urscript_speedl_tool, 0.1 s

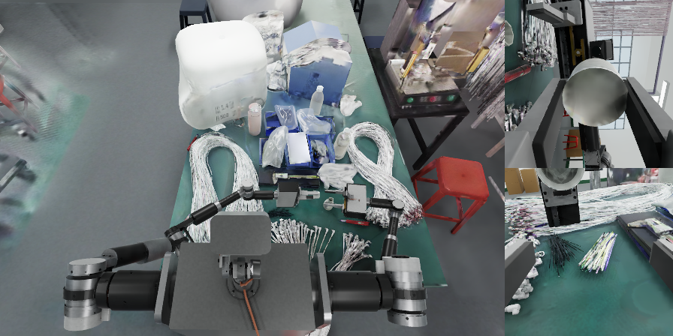R 336 1182 616, -97 15 20, 21 6 98, 61. L 270 1145 609, 100 0 0, 0 -100 0, 30. Camera 1301, 0 84 55, 100 0 0

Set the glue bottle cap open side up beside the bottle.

speedl(in_tool([0.097, -0.038, 0.019, 0.51, 0.36, -0.26]), a=5) # right
rq_move(70) # right
speedl(in_tool([0.000, 0.000, 0.000, 0.00, 0.00, 0.00]), a=5) # left
rq_move(181) # left
